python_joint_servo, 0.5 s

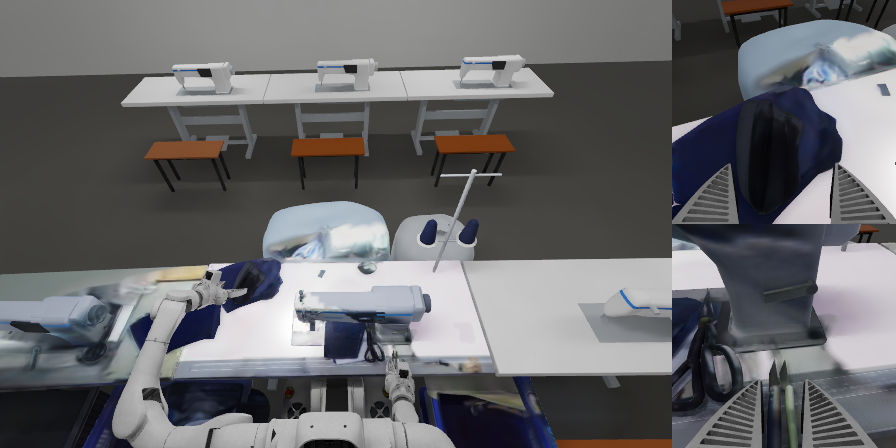R joints -132 3 -4 -155 2 -44 -10, 318 -243 24, 74 -10 -66, -14 -99 0, 41. L joints 64 73 -6 -100 -55 62 -25, 588 438 159, 60 -22 -77, -34 -94 1, 98. Camera -70 -28 1319, 66 2 -75, 0 -100 -2
right.servo_j([-2.307, 0.046, -0.069, -2.703, 0.032, -0.765, -0.175])
right.gripper.move(0.041)
left.servo_j([1.122, 1.269, -0.096, -1.742, -0.962, 1.077, -0.440])
left.gripper.move(0.098)

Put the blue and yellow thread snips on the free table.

right.servo_j([-2.334, 0.041, -0.072, -2.677, 0.033, -0.718, -0.172])
left.gripper.move(0.100)
